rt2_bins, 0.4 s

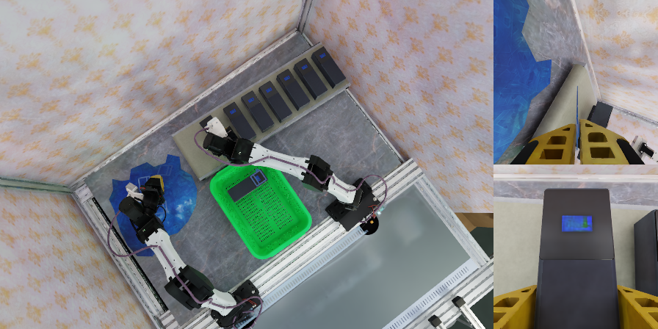R 517 -67 117, 58 -4 -82, -8 -100 0, 55. L 545 204 124, 57 -66 -49, 40 -30 87, 1. Camera 241 35 1424, 10 -9 -99, -66 -75 0

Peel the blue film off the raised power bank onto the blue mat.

0 127 128 111 127 128 129 218 128 145 94 139 134 143 255
